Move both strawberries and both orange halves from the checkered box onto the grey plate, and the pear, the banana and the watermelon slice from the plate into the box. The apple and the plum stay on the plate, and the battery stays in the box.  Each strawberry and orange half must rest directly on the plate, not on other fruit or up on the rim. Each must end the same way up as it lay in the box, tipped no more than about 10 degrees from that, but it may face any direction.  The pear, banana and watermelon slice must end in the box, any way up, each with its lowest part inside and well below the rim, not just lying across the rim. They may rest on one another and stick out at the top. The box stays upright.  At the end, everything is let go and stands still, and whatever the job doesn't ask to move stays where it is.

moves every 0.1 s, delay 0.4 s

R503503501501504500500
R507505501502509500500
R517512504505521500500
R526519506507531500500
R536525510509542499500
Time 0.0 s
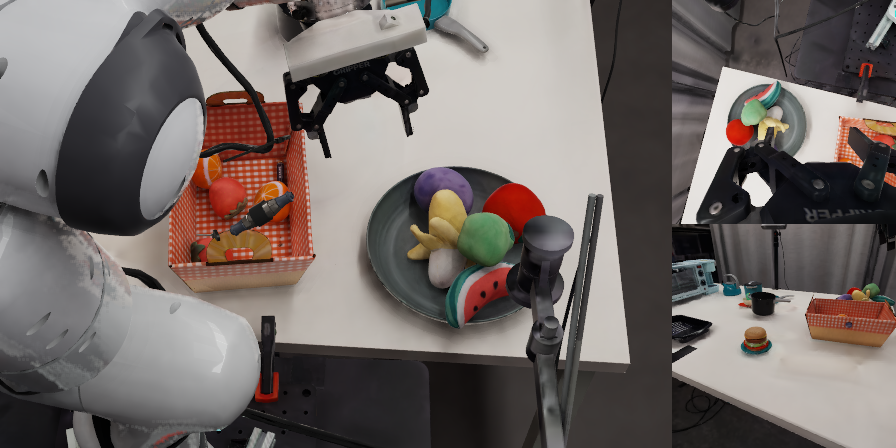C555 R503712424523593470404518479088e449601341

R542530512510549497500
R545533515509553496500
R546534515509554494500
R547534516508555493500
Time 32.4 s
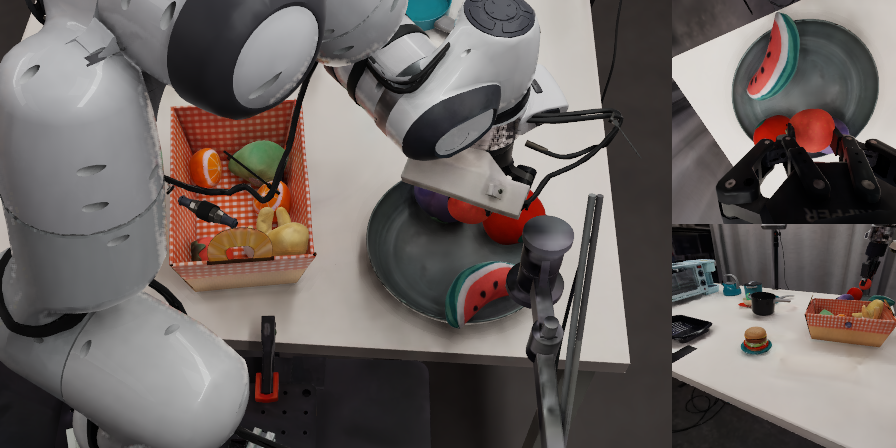C555 R535750434504599510408500540043e467607371

hold
hold
hold
hold
R500508499
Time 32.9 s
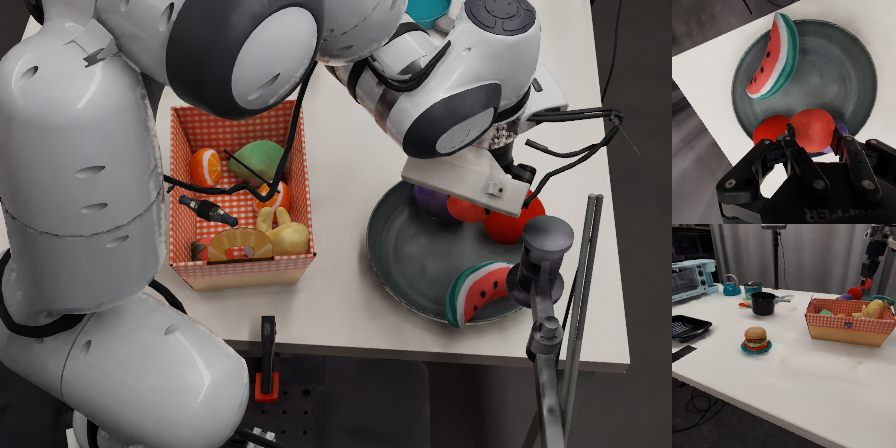C555 R535749434504599510408500540043e467607371

R500515500
R501532501
R503547502
R506555502
R508558502
R509551503499500497490
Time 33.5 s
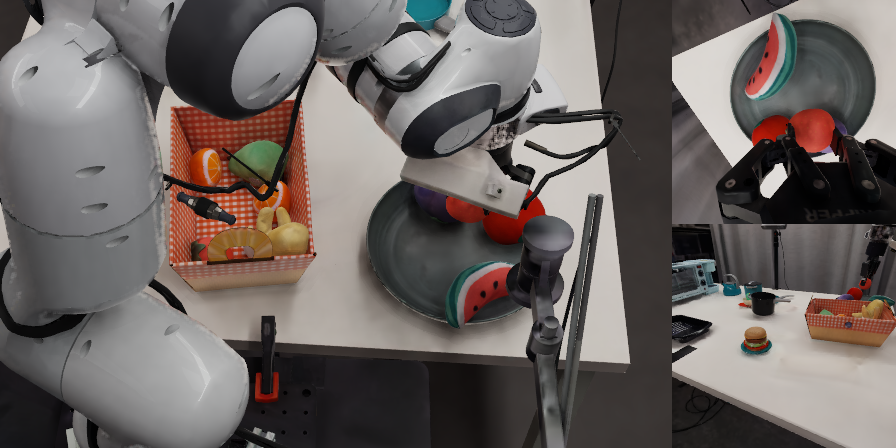C555 R534750434503599510408499540043e467608372

R510544504500500497490
R510534505
R509527504
R509518503
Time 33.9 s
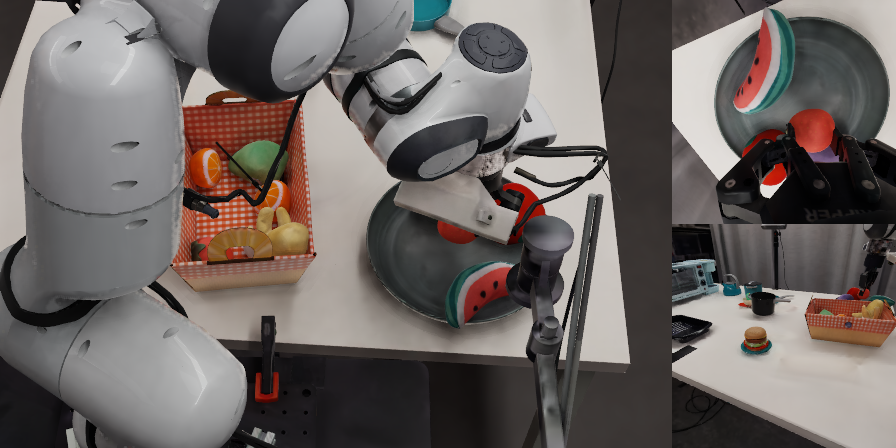C555 R533762433502599510408498540043e472612379

R509512503
R508508503
R507507503
R506506503500499497516
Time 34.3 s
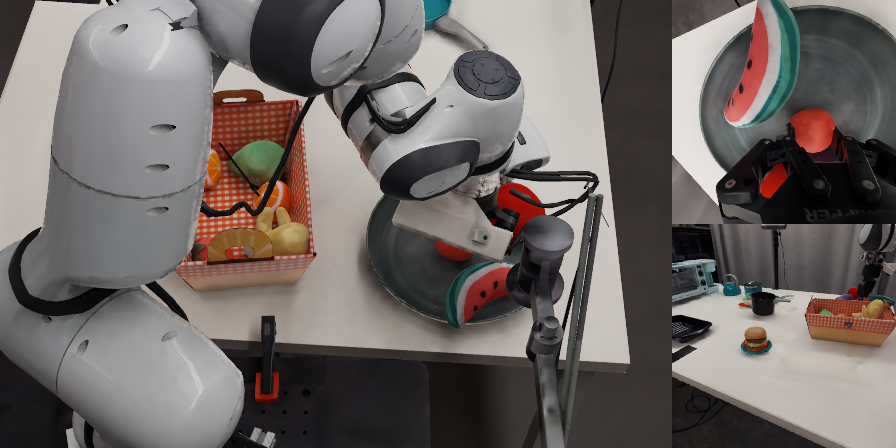C555 R533771434502599510408498540043e477617384

R506506502500499498516
R505505501500500498516
R503503500500500499510
R501494499
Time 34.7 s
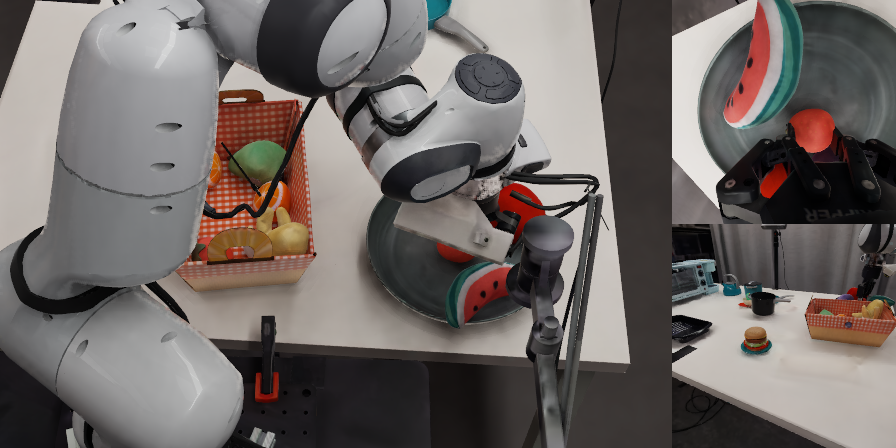C555 R534772434503599510408498540043e478618385

R500484499
R500466498
R498449495
R490437494499502501500
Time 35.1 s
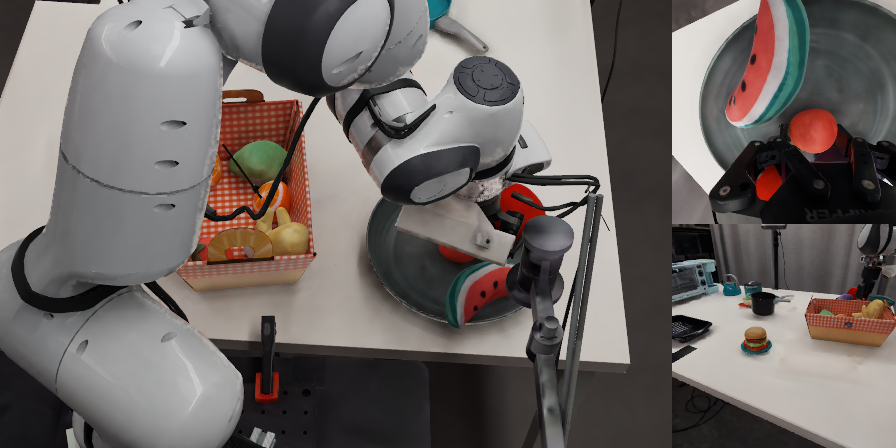C555 R535773434504599510408500540059e478618386

R480431494498504503500
R453440499497512507510
R431451504496520510510
R412468509496527514508
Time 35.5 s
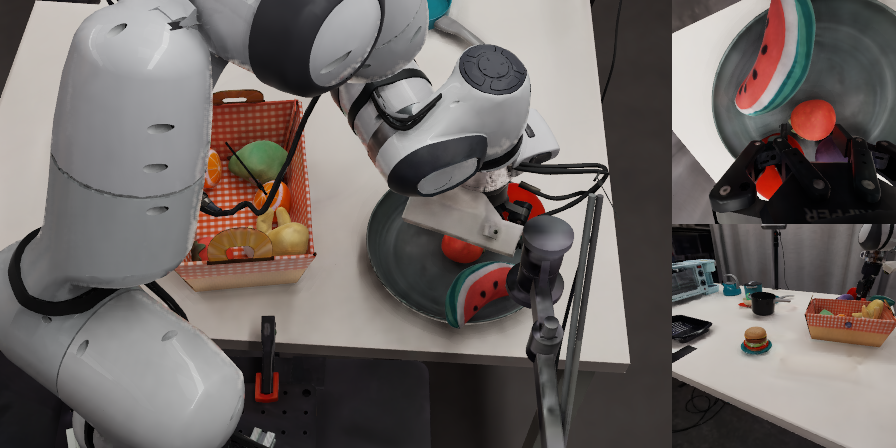C555 R538764435505599511408501539058e474614381

R403480512496530515500
R401488512497532516500
R401492514498534517500
R402492514500535518500
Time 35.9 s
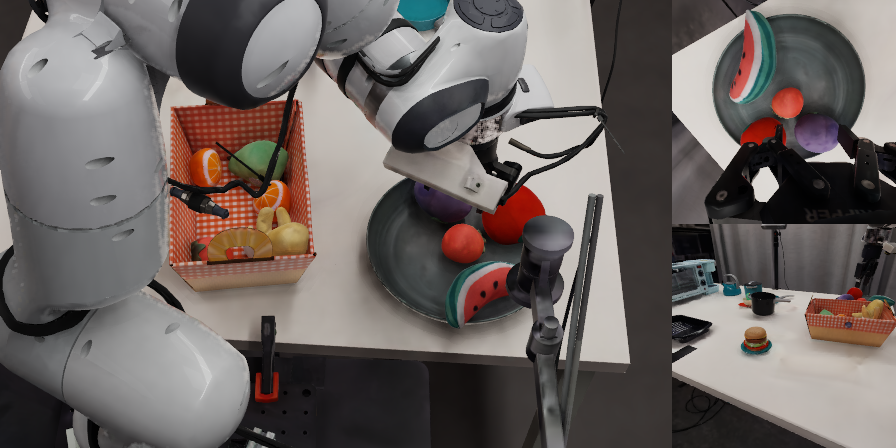C555 R524749439499600509415494553069e465607372

R403491515501535518500
R406490514502534517500
R408490514503534516500
R421491512504530513500
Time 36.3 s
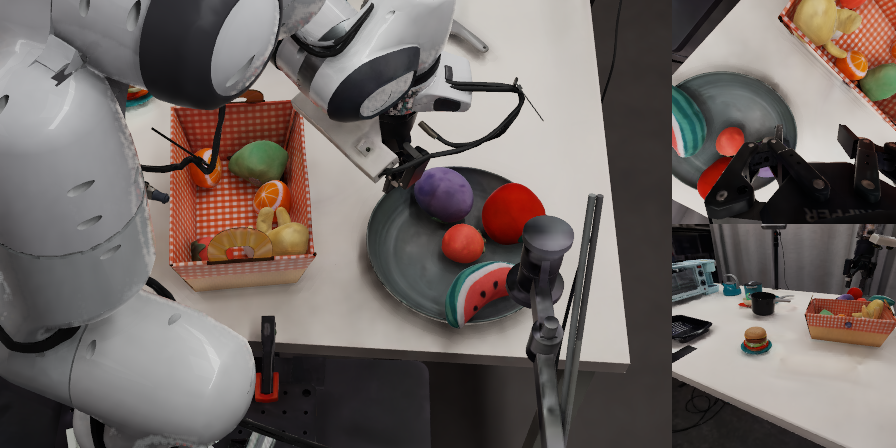C555 R496748447486598511438482577069e458604368

R431492508504527511500
R451493503503520508500
R467494499502515505500
R482494496501510503500
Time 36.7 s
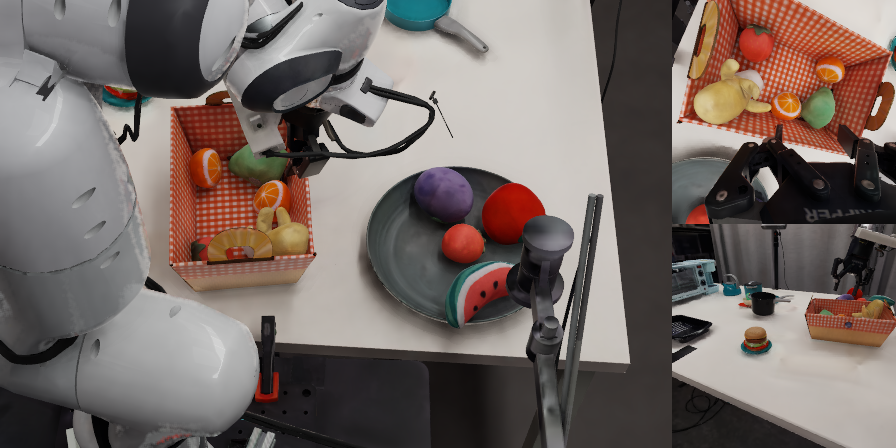C555 R472746453474595520466472590069e453603366

R491495494500506501500
R495495493499504501500
R496495493499504501500
R496496493499503501500
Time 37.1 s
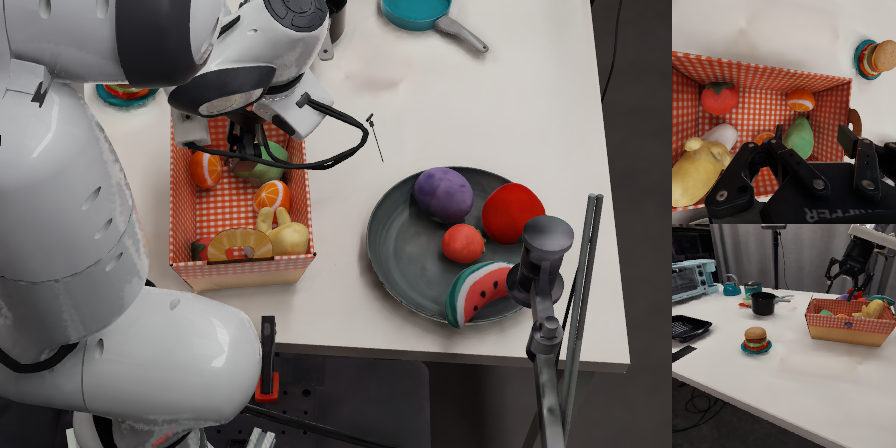C555 R457746457471591529485466593069e449603365

R496496493
R496496494
R497496495
R499497497
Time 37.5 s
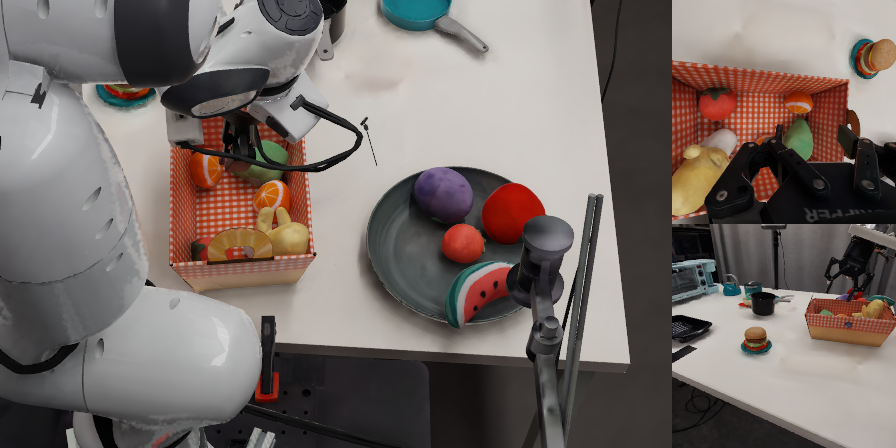C555 R456746457471591530488466593069e449603364

R501499498
R502501500
R502502500
R502502501
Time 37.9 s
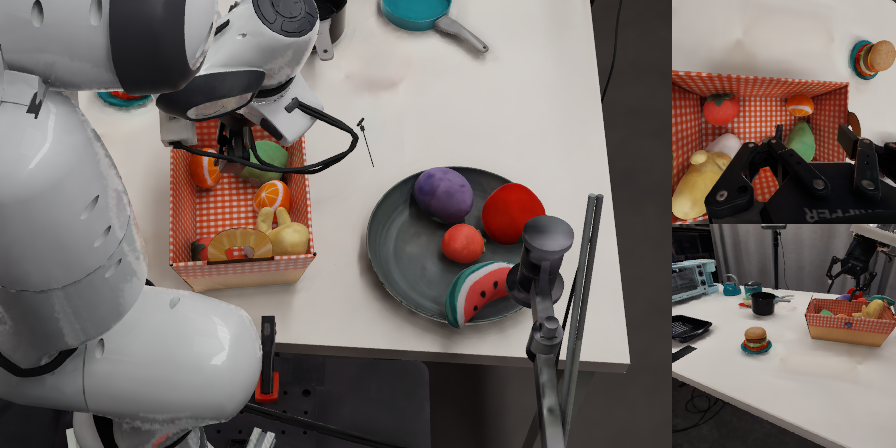C555 R455744455471591530490466594069e448602362

R501502501
R500502501
R500502501
R500502501
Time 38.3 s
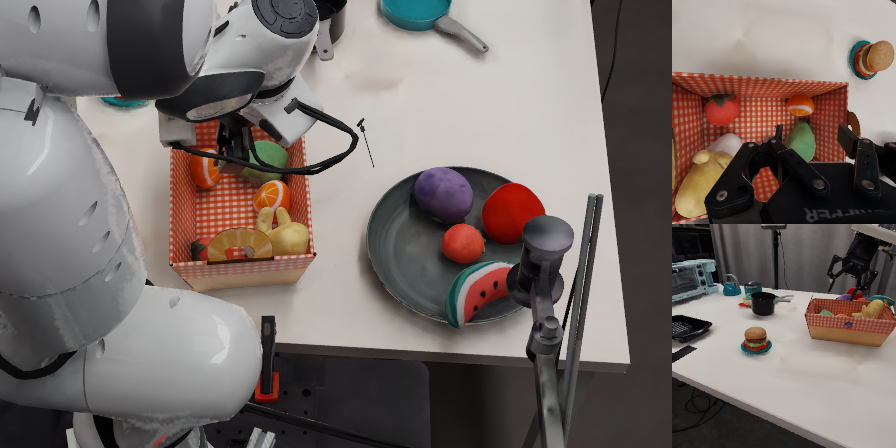C555 R455744455471591530491466594069e448602361

R500502501
R500502501
R500502501
R500501502
R500501502
R500500502
R500500502
